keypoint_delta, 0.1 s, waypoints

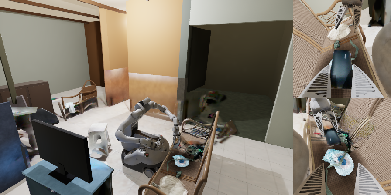R 272 1177 1583, 75 57 33, 59 -35 -73, 92. L 387 1190 1753, -8 61 -79, -81 42 41, 64. Camera 1359, 0 30 95, 100 0 0

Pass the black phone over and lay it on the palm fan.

R547491530458517508497501545 L500501500533484484466518517
